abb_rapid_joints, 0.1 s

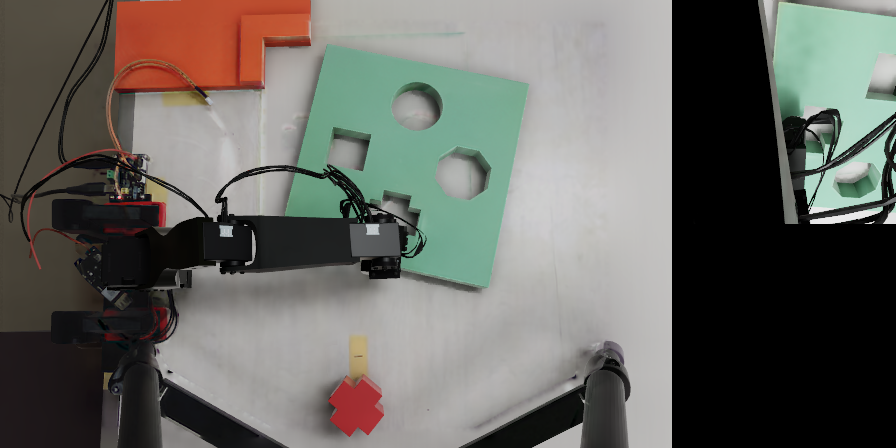R joints -3 40 -22 72 -10, 180 15 18, 3 0 -100, 12 99 1, 20. Camera 170 -44 542, -6 15 -99, 100 -1 -6
MoveAbsJ [-2.6,39.8,-22.2,72.0,-9.6], vmax, fine, tool0;
g_MoveTo 19.9;

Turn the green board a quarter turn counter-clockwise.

MoveAbsJ [-4.2,39.7,-22.6,72.9,-4.5], vmax, fine, tool0;
g_MoveTo 0.0;
